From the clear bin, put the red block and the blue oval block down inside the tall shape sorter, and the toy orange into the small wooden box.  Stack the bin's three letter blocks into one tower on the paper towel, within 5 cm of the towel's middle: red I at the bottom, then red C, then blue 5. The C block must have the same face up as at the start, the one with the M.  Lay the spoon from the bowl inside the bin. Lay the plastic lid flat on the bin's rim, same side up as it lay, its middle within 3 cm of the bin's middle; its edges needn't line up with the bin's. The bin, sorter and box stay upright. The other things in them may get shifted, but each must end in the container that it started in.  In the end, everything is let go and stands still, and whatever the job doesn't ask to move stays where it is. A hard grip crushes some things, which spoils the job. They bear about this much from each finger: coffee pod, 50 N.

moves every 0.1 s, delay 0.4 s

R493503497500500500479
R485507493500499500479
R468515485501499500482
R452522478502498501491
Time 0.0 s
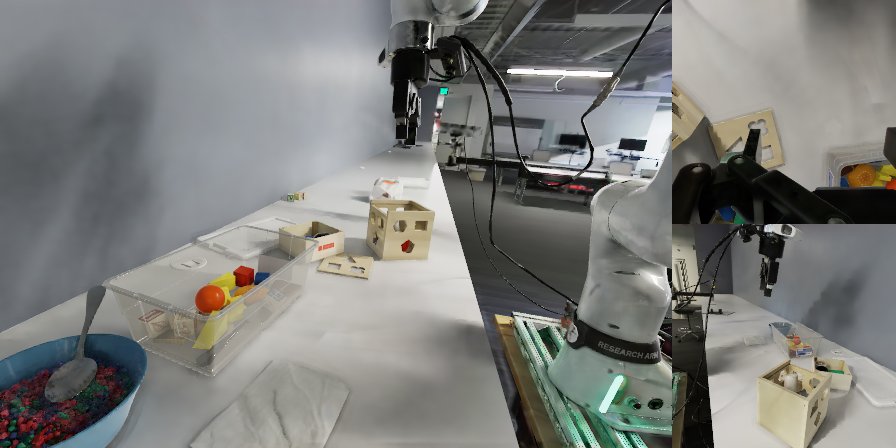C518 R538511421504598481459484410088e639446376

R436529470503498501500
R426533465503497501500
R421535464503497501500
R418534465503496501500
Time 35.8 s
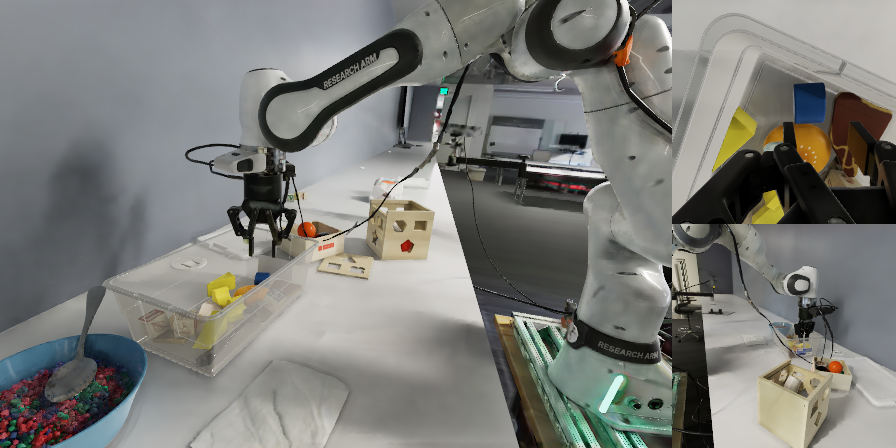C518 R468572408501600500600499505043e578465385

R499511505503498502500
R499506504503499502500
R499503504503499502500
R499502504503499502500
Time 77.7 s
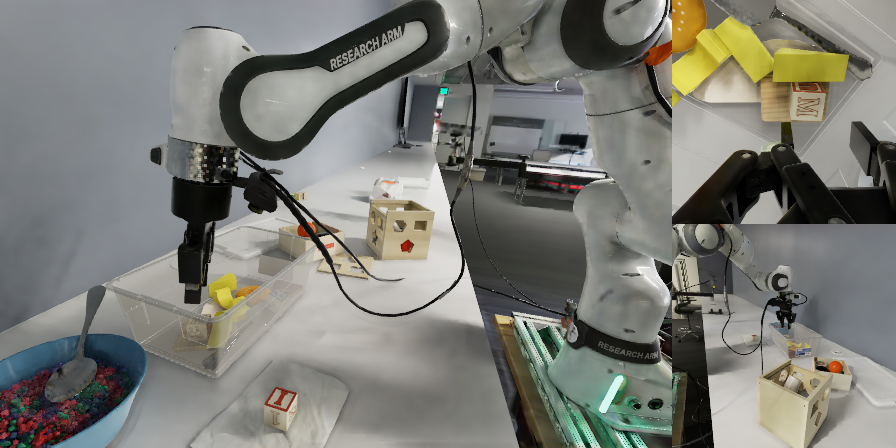C518 R453566359490599498520500402046e574468372

R492532500
R493524500
R493514501
R493508501
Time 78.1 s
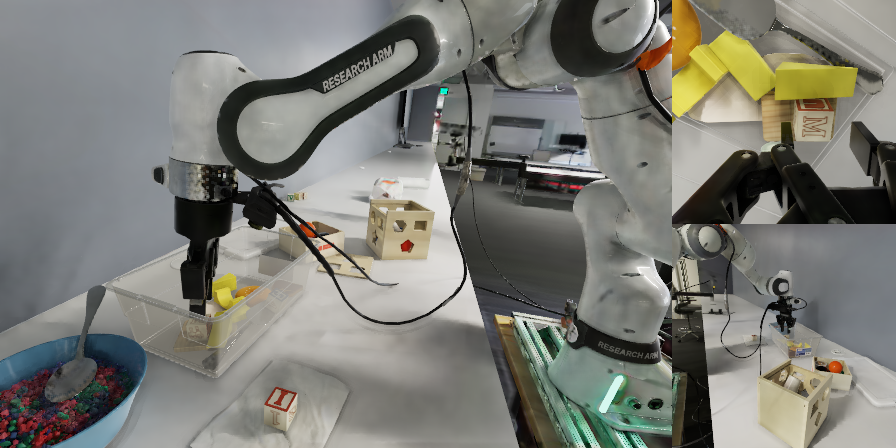C518 R455574360493600499517500402046e572470372

R493505501
R493504501
R494504501
R494504501
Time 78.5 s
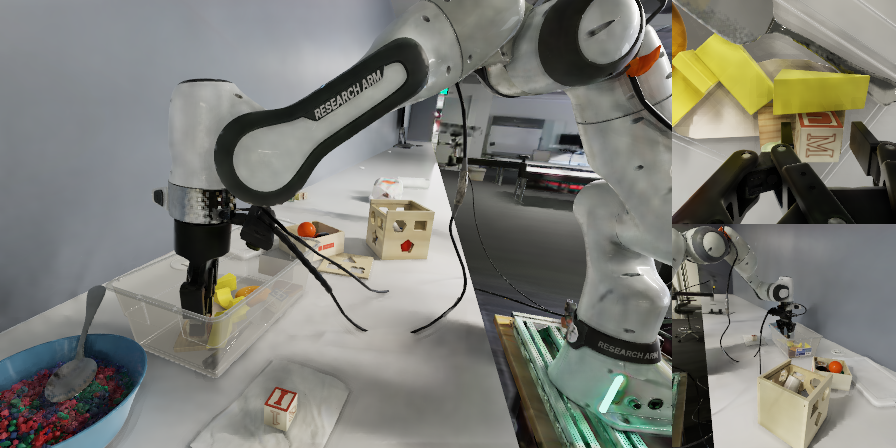C518 R454580359494600498517499401046e570472372

R494504500
R494504500
R495503499
R495501499
R497500500
hold
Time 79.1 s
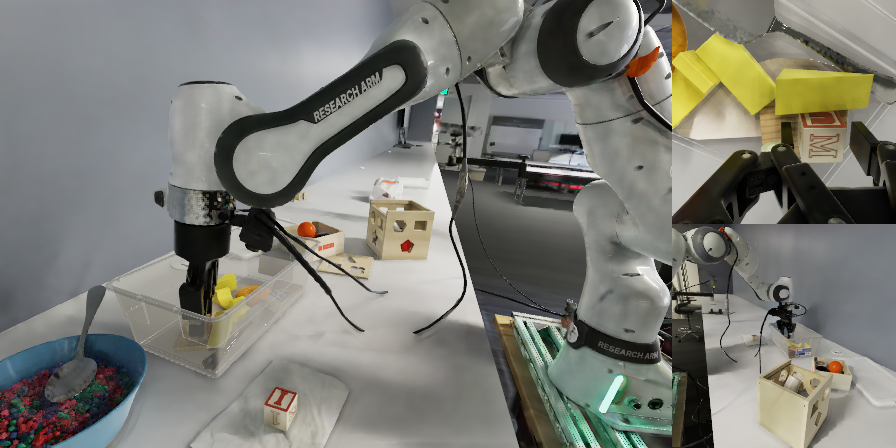C518 R454581360493600499515500401046e569473372

hold
hold
hold
R502499500
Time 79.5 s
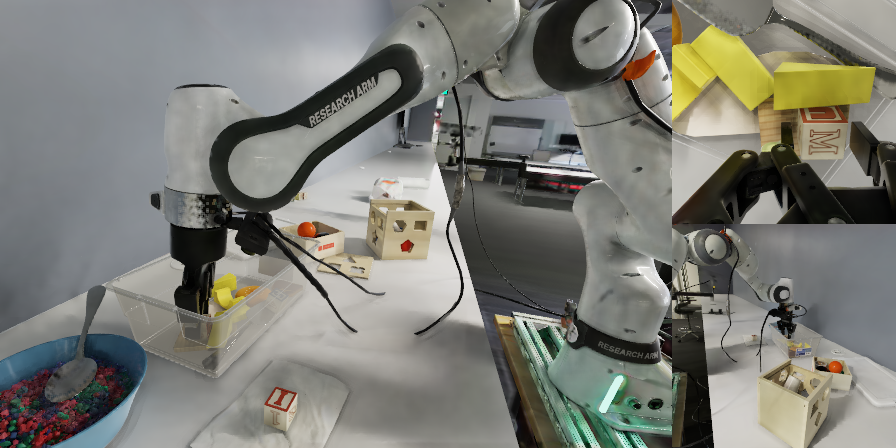C518 R453582359493600499515500401046e568474372

R502499500
R502499500
R502499500
R502499500
R502499500
R502499500
R502499500
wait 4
R501499500500500500460
R501499500500500500460
R501499500500500500460
R501499500500500500467
R501499500500500500470
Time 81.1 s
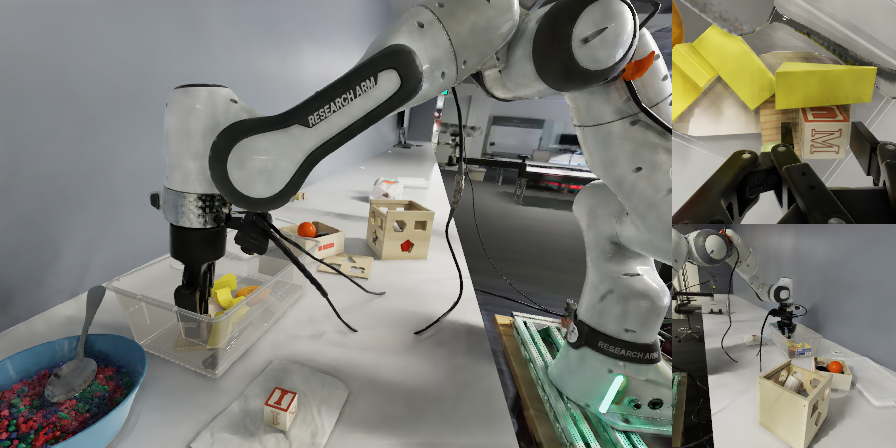C518 R453582360493600499515500401045e568474372

R501500500500500500470
R501500500500500500470
hold
hold
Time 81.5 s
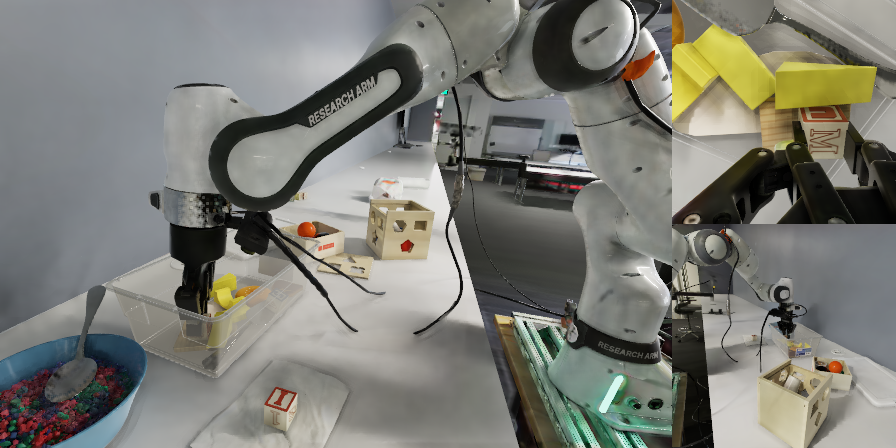C518 R453582360493600499515500401030e568474372

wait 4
R500491500
R500483499
R501463498500503500490
R502446496500505500490
R510433488500509500490
R518427480500512500490
R531437469500514500490
R541450461500515500490
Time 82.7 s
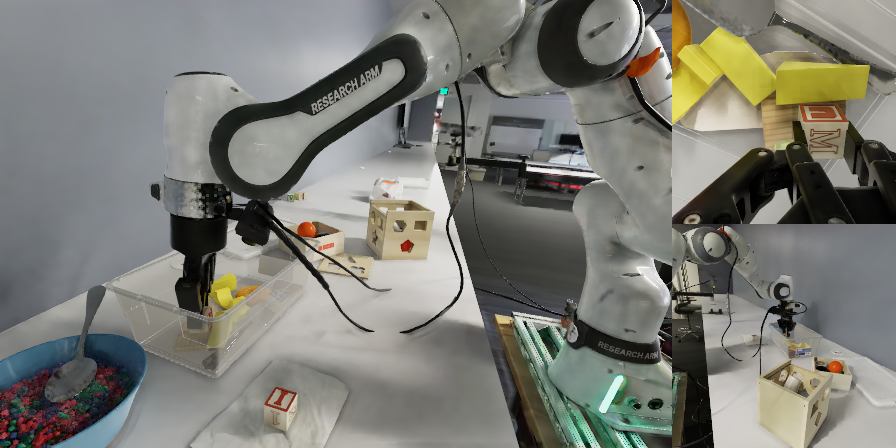C518 R453577360494600499514500401030e570472371

R554473453500516500490
R563489449500517499490
R568507448500518499490
R568518449500518500490
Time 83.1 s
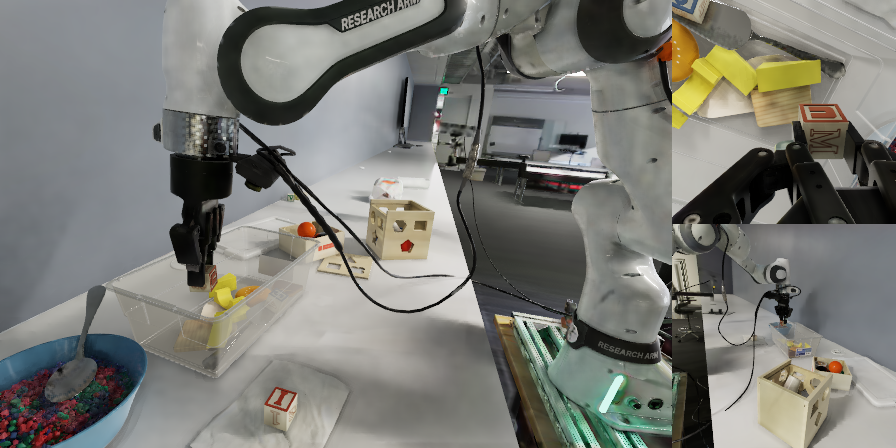C518 R458556354494600500502500400030e579464370

R557532458500515501490
R545543467500513502490
R528546481499510503490
R514546491499508503490
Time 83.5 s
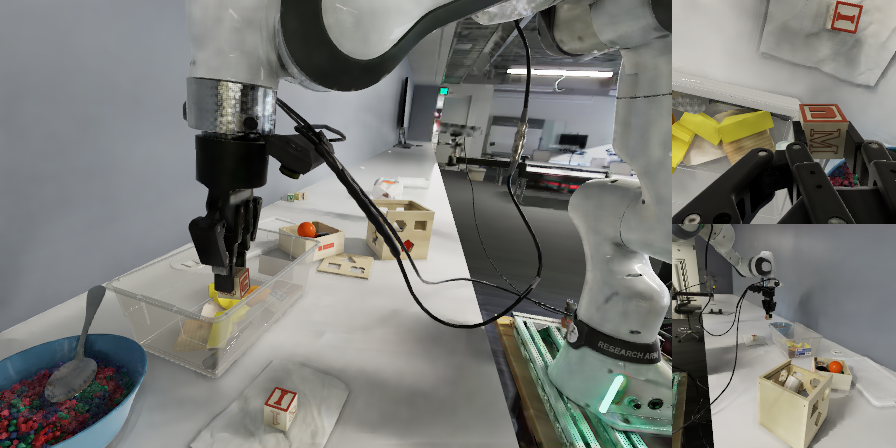C518 R475551338496600501485501401030e590457367

R504536497499505503490
R497526499499503502490
R493516498499501502490
R491509497
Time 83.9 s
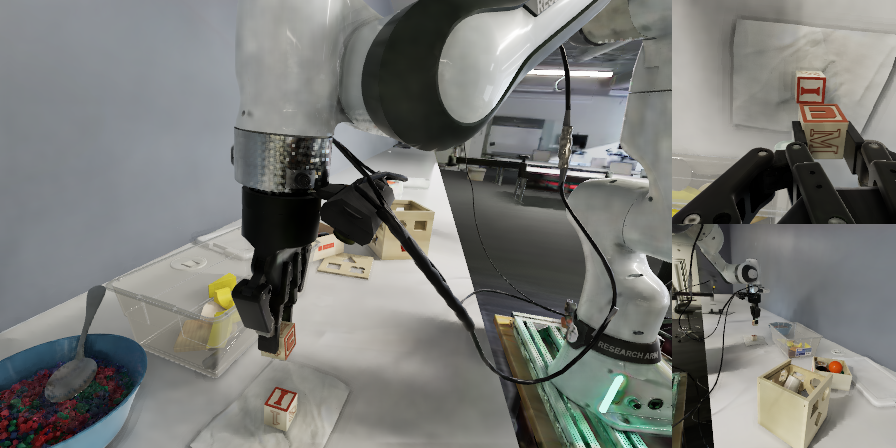C518 R490562327497600503473502404030e596454365

R490506497498501503490
R491504497498501503490
R491504497
R493504498
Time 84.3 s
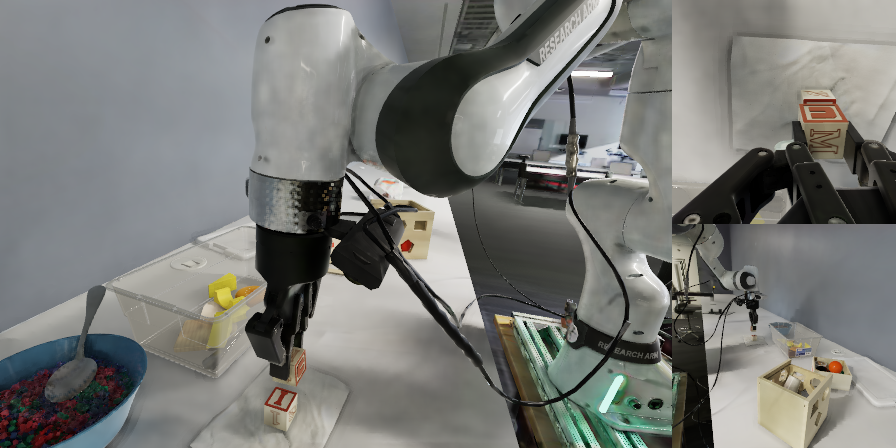C518 R492569328497600503470502405030e596454365

R495504499
R497503500
R498501500
hold
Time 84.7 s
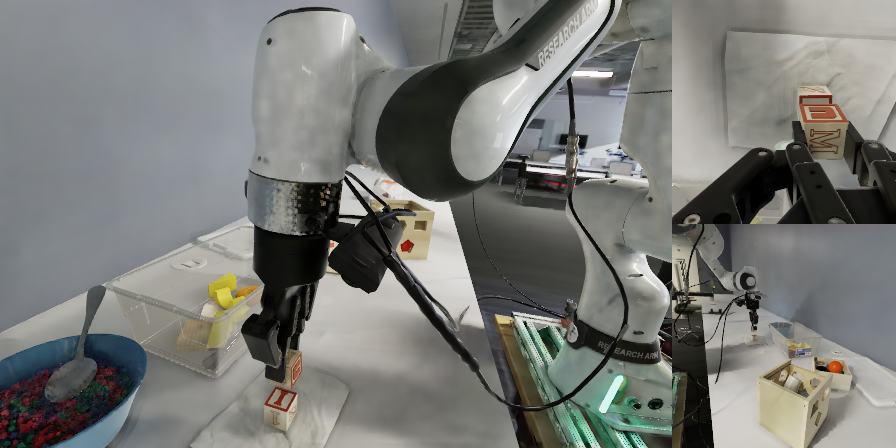C518 R491569327495600502470501405030e595454365

hold
R500498499
R500498499
R500498499
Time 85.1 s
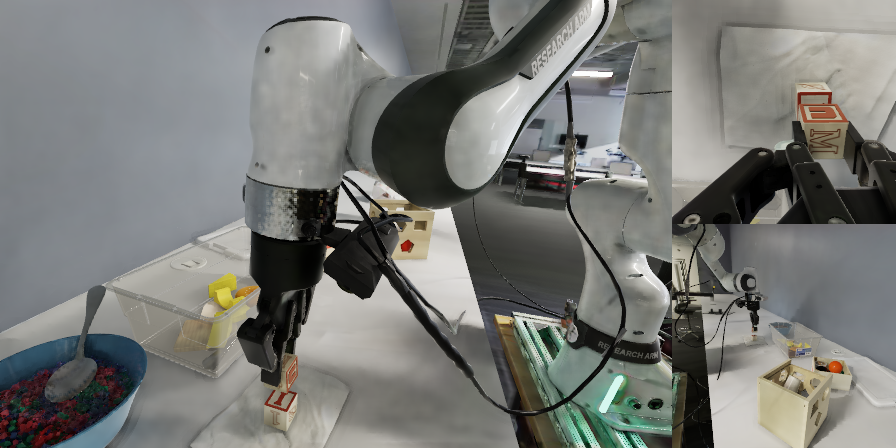C518 R490571327495600502470500405030e594455364

R500498499
R500498499
R500498499
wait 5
R502504499501498502490
R503508498501496504490
R503513498501495505490
R504517499501495505490
R504517501502495504490
R503515502502496503490
R502511502502496503490
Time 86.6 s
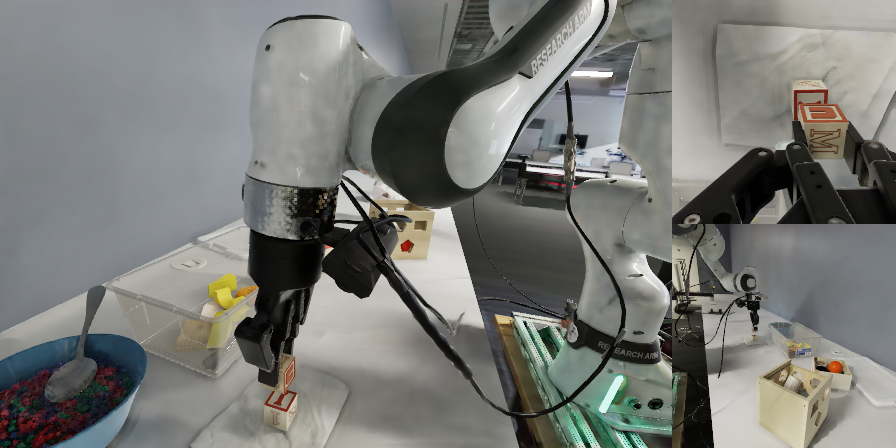C518 R489571326493600501470499405030e594455364

R501508501502497502490
R500506501502497502490
R500505501502497502490
R500505501502497502490
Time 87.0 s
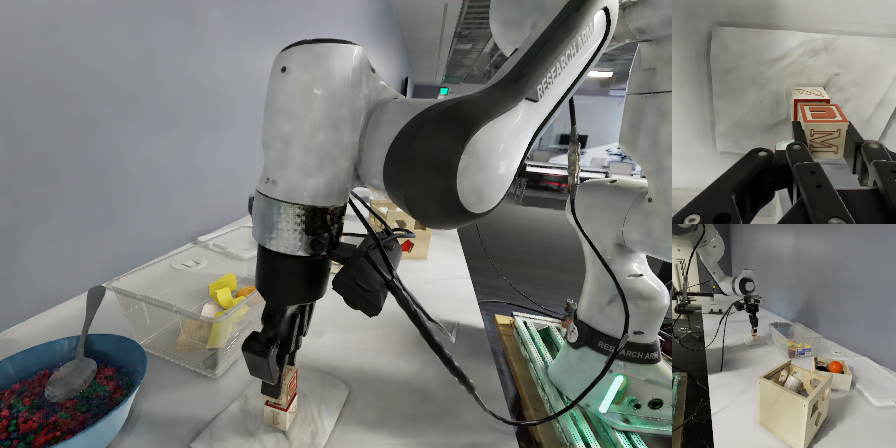C518 R490574326491600500471498404030e594455364

R500505501502497502490
R501505501502497502490
R501503500
R500502500
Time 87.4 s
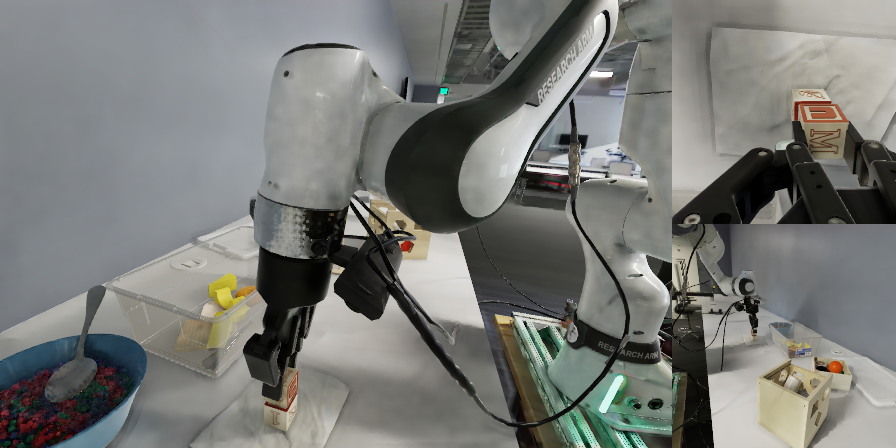C518 R490575326491600500472498404030e594455364

hold
hold
R499499502
hold
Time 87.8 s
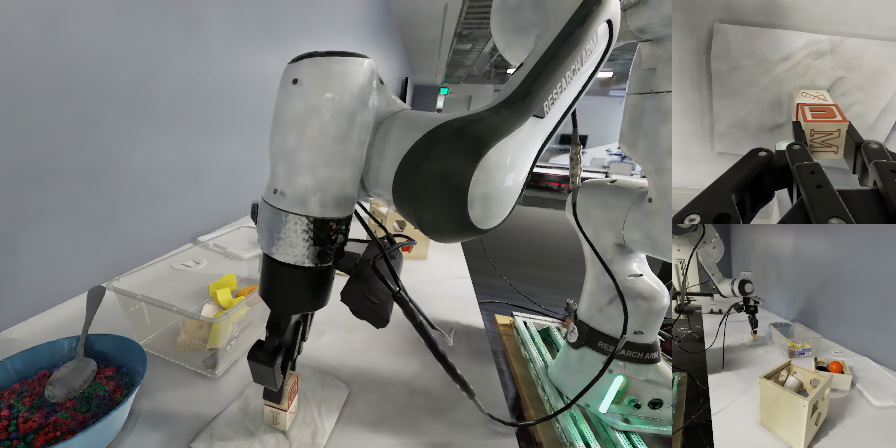C518 R490576326489599502475499403030e594455364

hold
hold
hold
hold
R500499499500501500514
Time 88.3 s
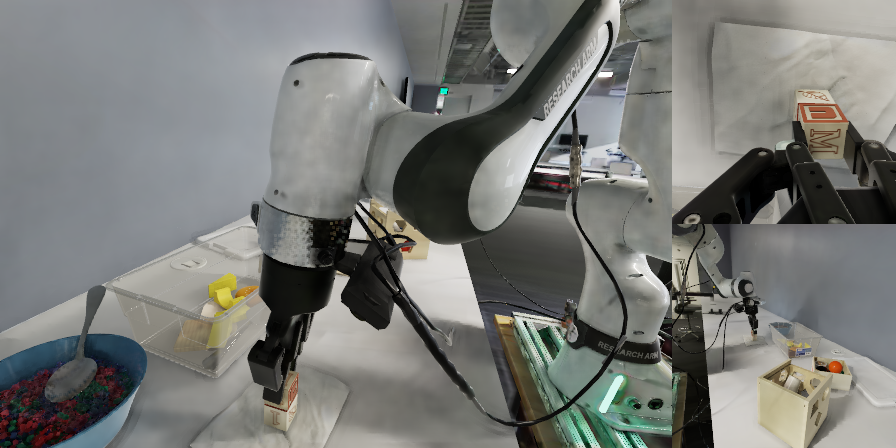C518 R490576326489599502475499403030e594455364

R500499500500501500512
R500499500500501500512
R500499500500500500506
hold
hold
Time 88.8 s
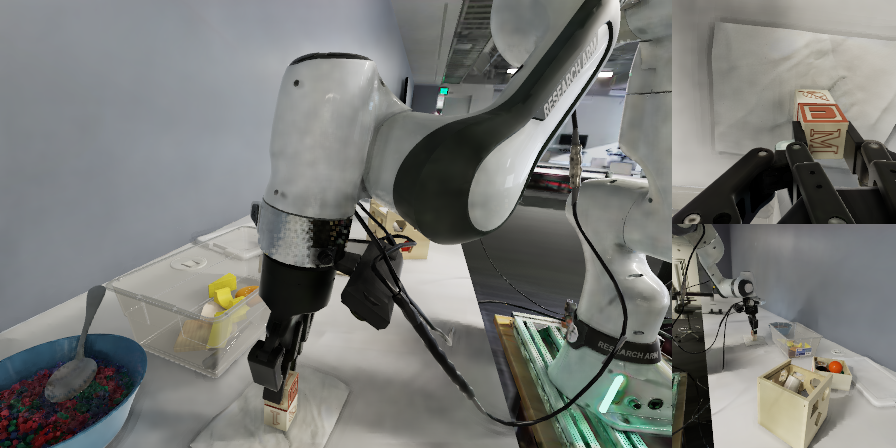C518 R490576326489599502475499403033e594455364

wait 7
R500491499
R501483499
R501469505500501499500
R502458512500501497500
R500454534499502494500
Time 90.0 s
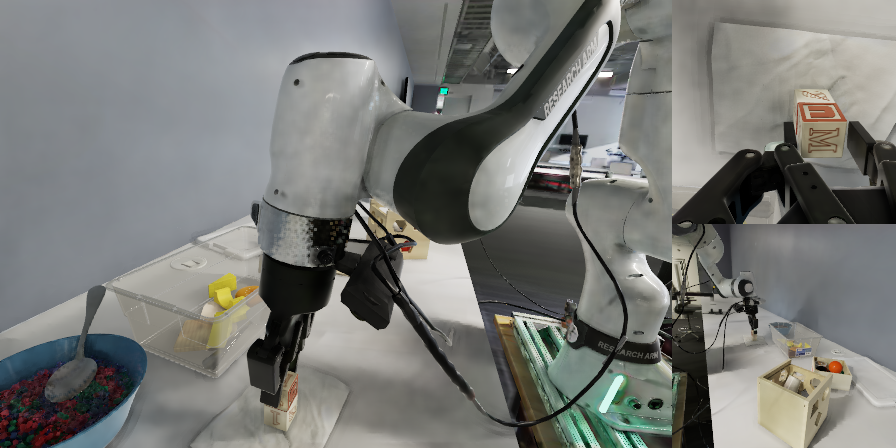C518 R490576326488599502474499403043e595455364

R496455553498502492500
R492462571496502490500
R490470580495503489500
R488478581494503488500
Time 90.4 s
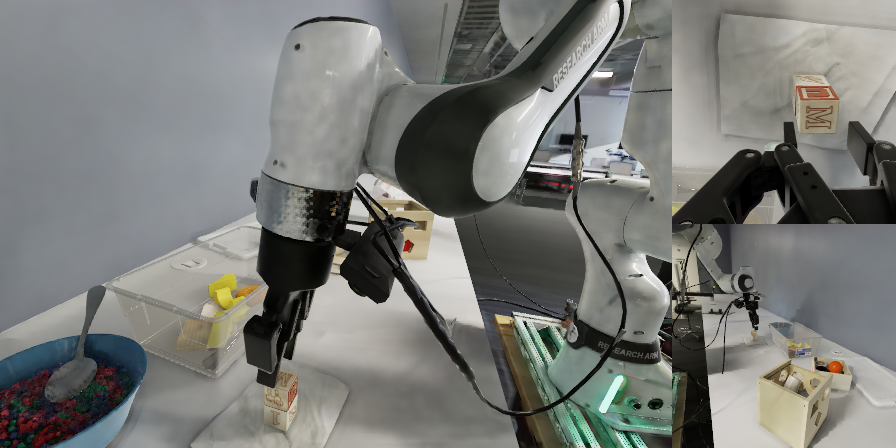C518 R489568328488599503473499404043e598453365

R487483579494503487500
R485493574494502487500
R482502571494502488500
R482520558494501489500
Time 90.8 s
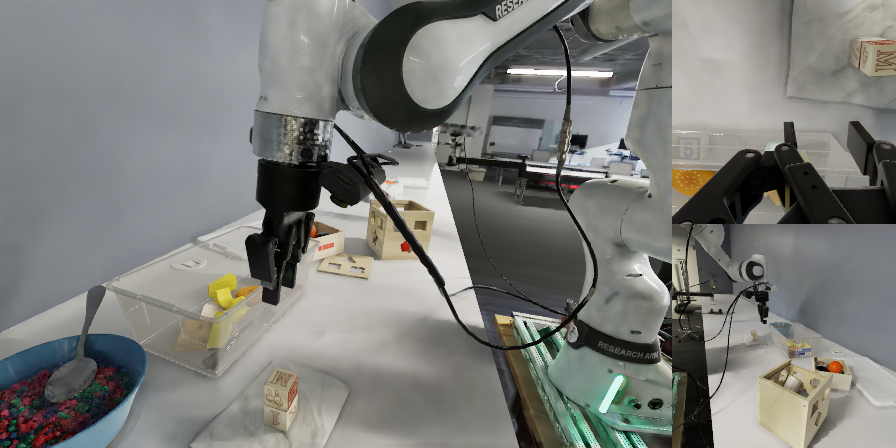C518 R486555350495600503469501405043e601451370

R482535548494501490500
R486544528494500492500
R489547513495500494500
R491538501495499496500
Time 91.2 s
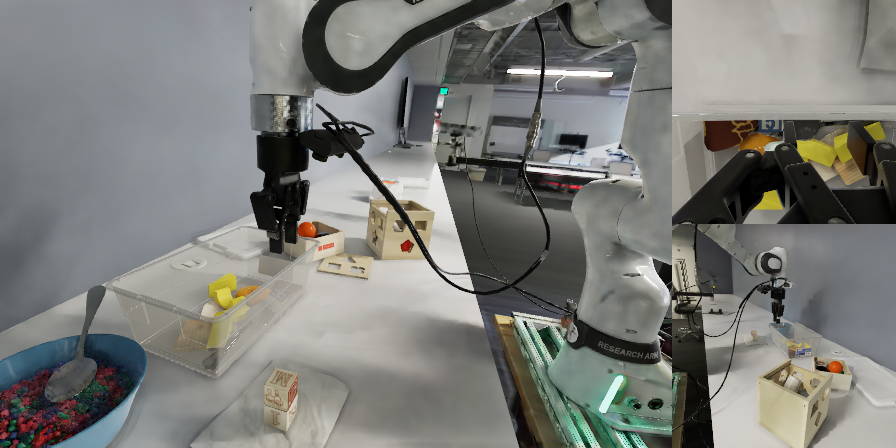C518 R484551375504600501465502406043e596453374

R491528495496499498500
R492516495496499500500
R493509495496499500500
R493505495496499501500
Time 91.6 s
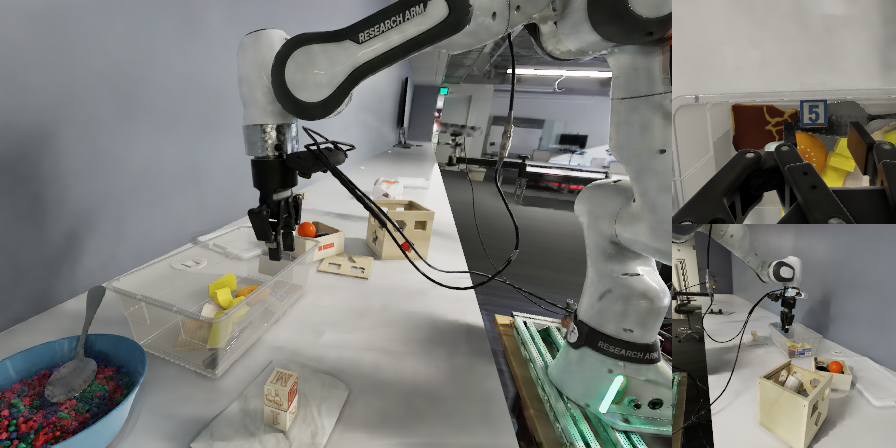C518 R481561387512599499463503407043e588458377

R493504495496499501500
R494505495496499500500
R494505495496499500500
R495505496497499500500
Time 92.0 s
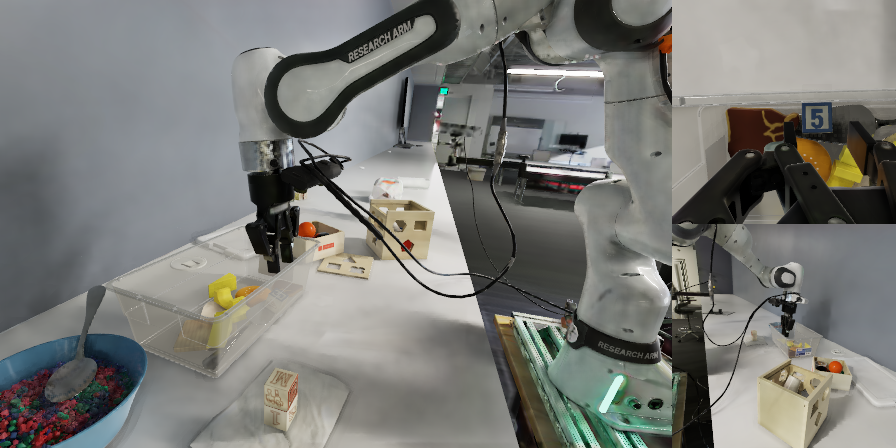C518 R481566387513599499463504407043e585460377

R496504498
R498503500
hold
hold
hold
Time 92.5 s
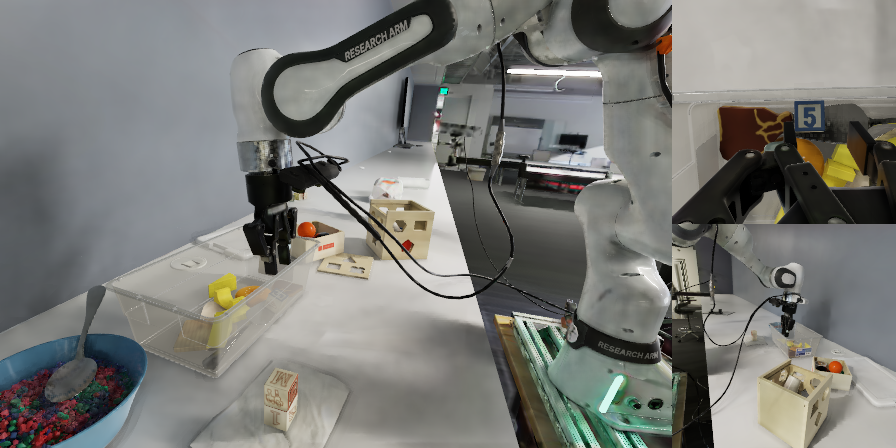C518 R480567385513599496464501407043e584460377

hold
hold
hold
hold
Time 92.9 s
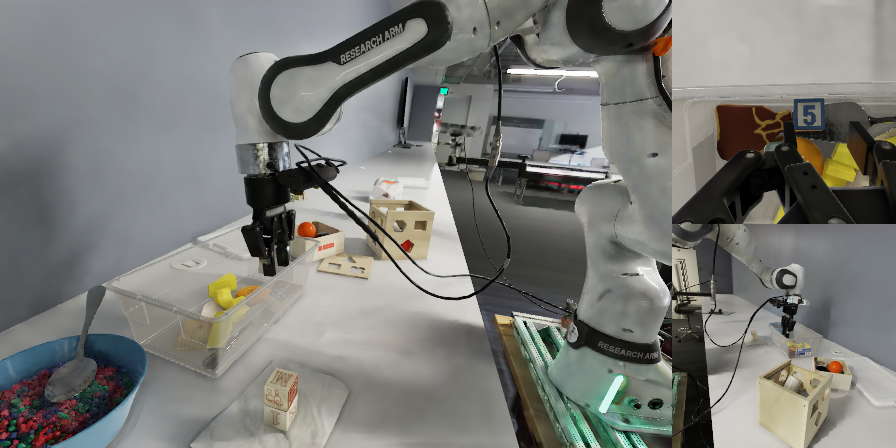C518 R479567386513599495464500407043e583461377

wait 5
R502505501
R502512502500501500500
R502524502
R502536502500502500500
R501540501
R501539500
R500530499
R499522499
R499513498
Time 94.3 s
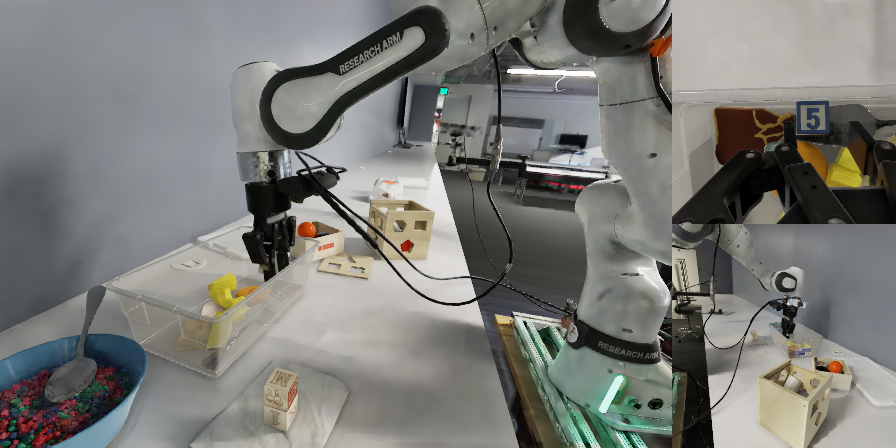C518 R480572386513599495464500407043e582461378

R499507498
R500504498
R500503498
R500503498
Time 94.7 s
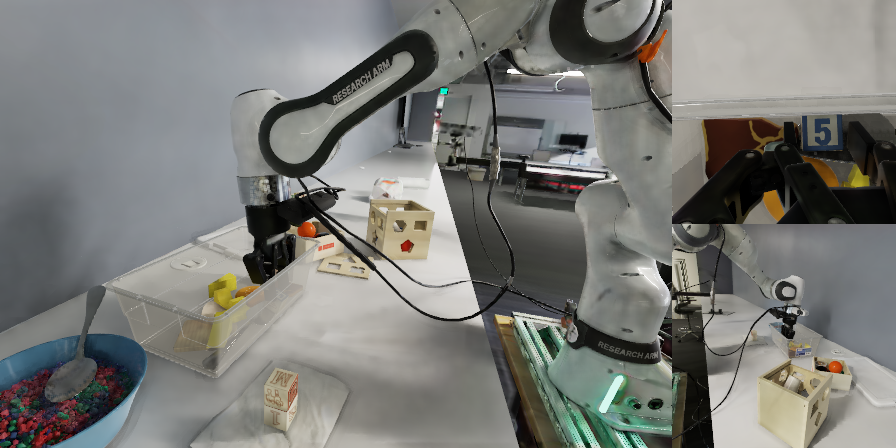C518 R480581386513599496463501407043e579464378

R500503498
R501504499
R501503499
R501502500
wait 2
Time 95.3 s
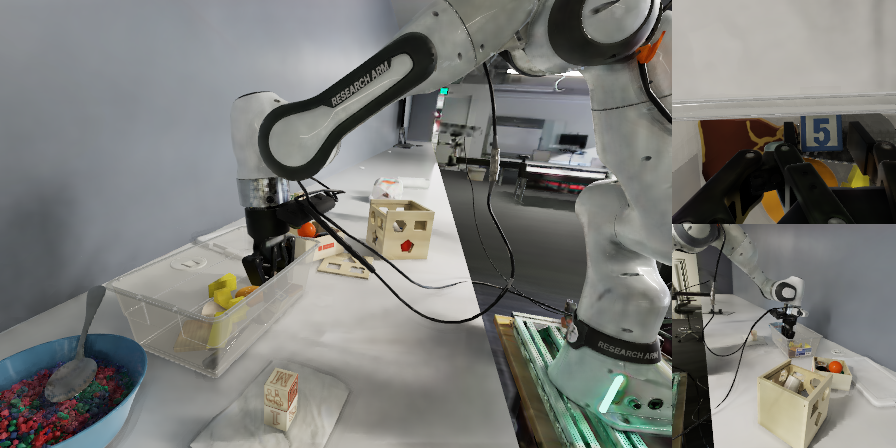C518 R479581386513599495463500407043e578464378

hold
R500500500500501500460
R500500500500501500460
R500500500500501500461
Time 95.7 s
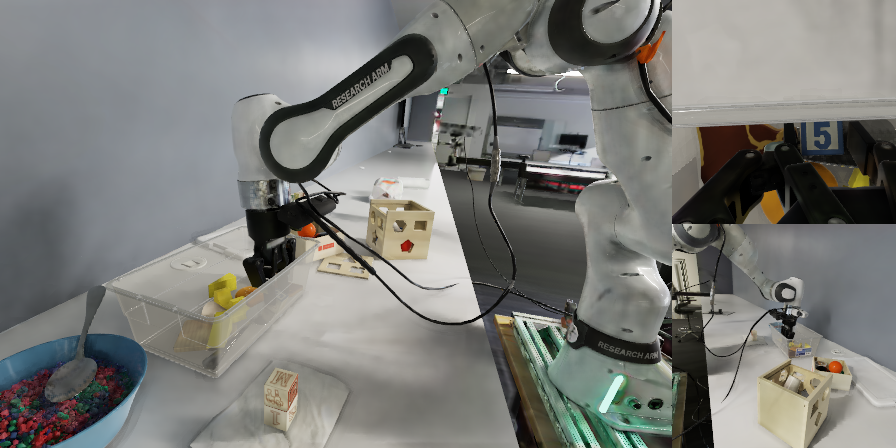C518 R480582386513599495463500407043e578464378

R500500500500500500470
R500500500500500500470
R500500500500500500470
hold
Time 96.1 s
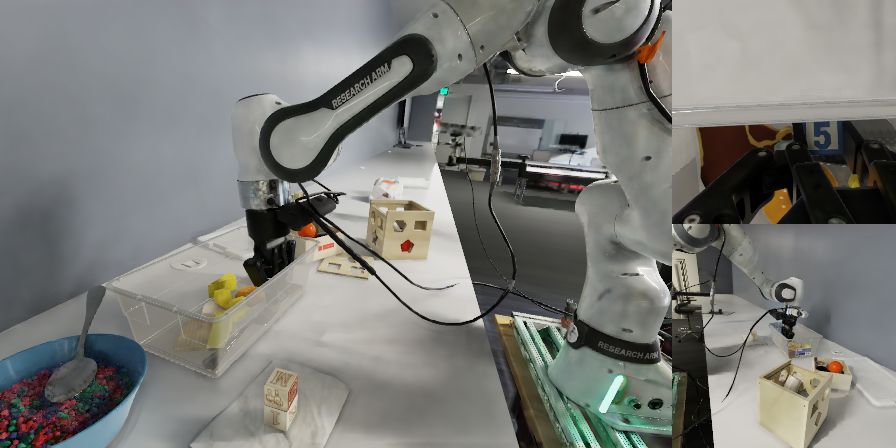C518 R480582386513599495463500407030e578464378

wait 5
R498491500
R497482501
R494461500500499499490
R493441499499499497490
R495423491498498494490
R497414483498497493490
R501420468498497492490
